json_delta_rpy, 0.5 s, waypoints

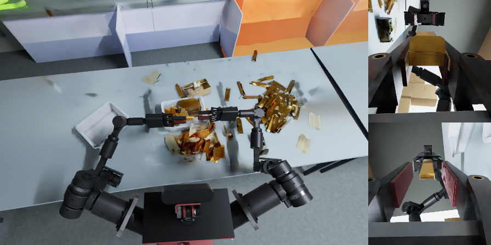R 491 -114 272, 0 100 1, -13 1 -99, 40. L 462 -10 278, 0 -100 -1, 13 -1 99, 26. Camera -120 15 1313, 48 -2 -88, -5 -100 0

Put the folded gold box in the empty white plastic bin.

{"right": {"position": {"x": 0.0, "y": 0.0, "z": -0.2}, "grip": 0.48}, "left": {"position": {"x": 31.6, "y": 55.6, "z": -33.7}, "rotation": {"roll": 5.5, "pitch": -10.8, "yaw": 1.2}, "grip": 0.25}}
